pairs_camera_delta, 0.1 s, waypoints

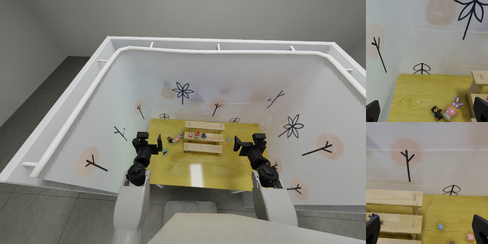R 315 81 657, 1 -60 80, 100 1 0, 89. L -163 72 663, 5 -62 79, 100 3 -4, 89. Base. Head 0 58. Camera 988, -1 -54 -84

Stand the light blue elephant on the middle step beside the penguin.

R: rotation rx=+0.1 ry=+0.0 rz=+0.0 grip=-1 | L: position x=+0 y=+0 z=+1 | base forward=+14 left=+5 turn_left=+0.0 | head pan=+0.0 tilt=+0.1
